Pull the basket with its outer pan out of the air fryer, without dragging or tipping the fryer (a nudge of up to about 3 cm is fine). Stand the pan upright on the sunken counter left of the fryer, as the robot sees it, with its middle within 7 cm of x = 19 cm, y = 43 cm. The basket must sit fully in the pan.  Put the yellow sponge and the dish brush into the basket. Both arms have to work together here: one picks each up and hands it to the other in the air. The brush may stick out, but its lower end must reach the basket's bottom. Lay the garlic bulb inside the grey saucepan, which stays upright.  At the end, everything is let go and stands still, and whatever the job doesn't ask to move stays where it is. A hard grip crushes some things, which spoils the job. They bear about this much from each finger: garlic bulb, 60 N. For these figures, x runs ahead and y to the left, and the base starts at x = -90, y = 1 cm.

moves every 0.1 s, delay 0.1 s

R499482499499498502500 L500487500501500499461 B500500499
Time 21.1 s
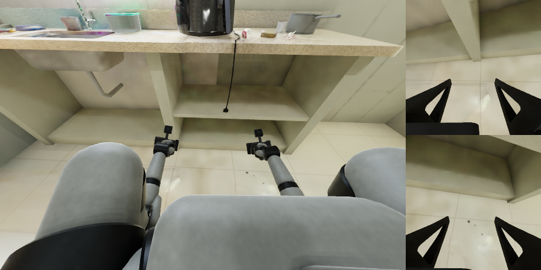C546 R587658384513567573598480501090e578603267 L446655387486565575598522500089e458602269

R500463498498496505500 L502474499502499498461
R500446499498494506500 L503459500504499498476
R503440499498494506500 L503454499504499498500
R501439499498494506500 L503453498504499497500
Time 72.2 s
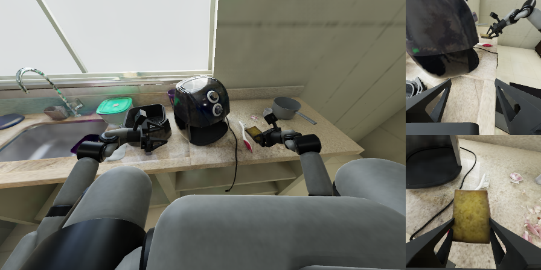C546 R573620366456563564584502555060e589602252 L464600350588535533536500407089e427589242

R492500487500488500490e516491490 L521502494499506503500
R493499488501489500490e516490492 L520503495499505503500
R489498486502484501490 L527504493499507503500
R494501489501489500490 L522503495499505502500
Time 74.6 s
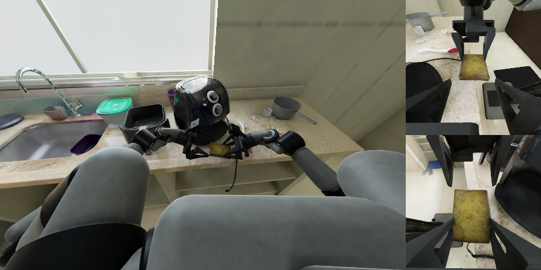C546 R523613338420561502502500600060e606587259 L509608339588547498499499400089e424582258

R490497500e503490512 L503503504
R495498500e505490508 L504504503
L504505503
R502502501 L506505503
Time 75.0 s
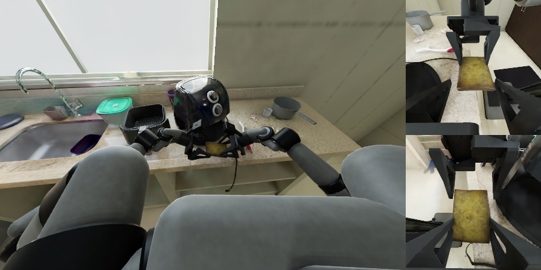C546 R520611338421561500500500600060e607585262 L511609339588547498498499400089e424581259

R501502501 L505505503e499495505
L505505503e498494505
Re507489504 L502503503
Re507490504 L500502503
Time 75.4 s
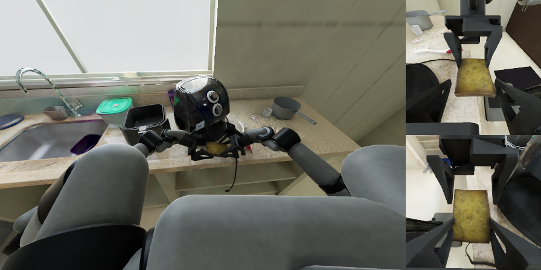C546 R520612338420561500501501600060e607585262 L513610339588547499499499400089e424581260

R502499501 L500501502
L499501502
L499501502
L499501502
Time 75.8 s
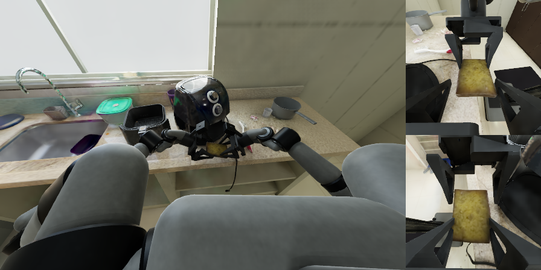C546 R520612338421561500501501600060e608583263 L513610339588547499499500400089e424581261

hold
hold
hold
hold
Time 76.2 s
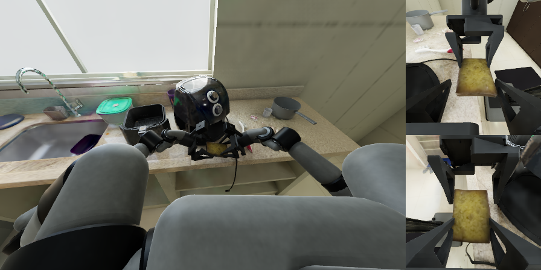C546 R520612338421561501501501600060e608583263 L513610339588547499500499400089e424581261

hold
L500500500500500500460
L500500500500500500460
L500499500500500500460
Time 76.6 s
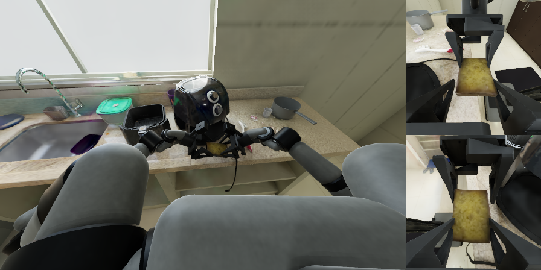C546 R521612339421561502502500600060e608583263 L513610339588547499500499400057e424581261

R499499497 L500499501500499500460
R499499497 L500499501500500500460
R499499498 L500499501500500500460
R499499498
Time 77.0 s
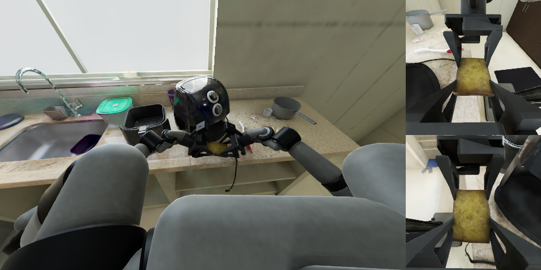C546 R521612339421561502502500600060e608583263 L513610339588547499499499400057e424581261

hold
R499499498
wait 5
R499499499500499500520
R499499499500499500520
R499499499500499500517
R502499504 L501498499
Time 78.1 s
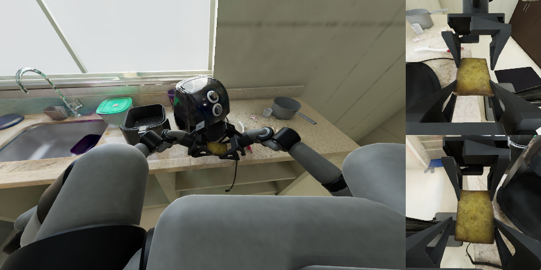C546 R520612338421561499500501600078e609583263 L513611340588547499500499400057e424581261

R502499504 L501498499
R502499503 L501498499
R502500503
R510494502 L486495500501496499490
R518487502 L471492501501492498490
R517489500 L473495501500492498490
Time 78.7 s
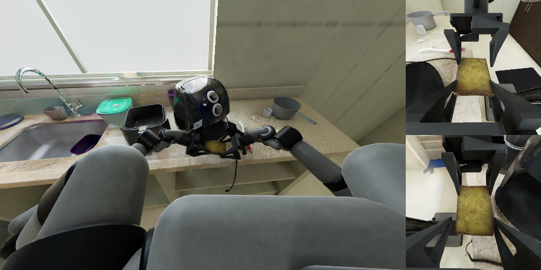C546 R524609340421561502502499600078e610581263 L507607341589546506505502400057e422579258

R513496499499500500500 L475498498499493498490
R515498502499502500500e511485498 L472492497499493497490e484480483
R519497507499504499500e512482499 L467492499500492498490e483477482
R515499507500504498500 L479497497499495499490
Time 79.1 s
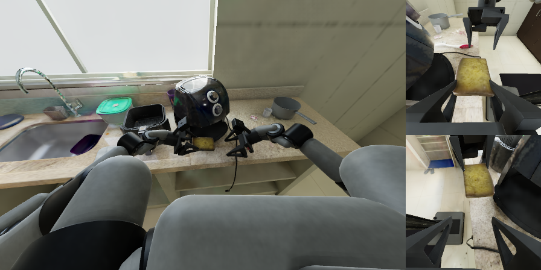C546 R529608339421561501503502600078e613578261 L493604343588544516517502402057e417575250

R514502510500506498500 L481498495498495498490
R515505512499508497500 L475494497499492497490
R519507515499510497500e505491500 L467493500500491498490
R513505510499507498500e505490501 L481498496498495497490
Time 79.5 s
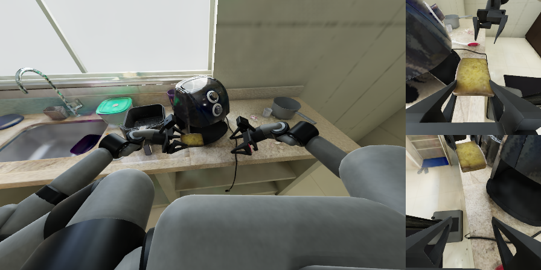C546 R534609344423563509512501599078e615575261 L482601344586543527528504404057e415573244

R515506511499507497500 L481500498497494497490
R517506514500509497500 L472496504499491497490
R521509516499510497500 L464493508499488497490
R514506511499507498500 L479498503498493497490
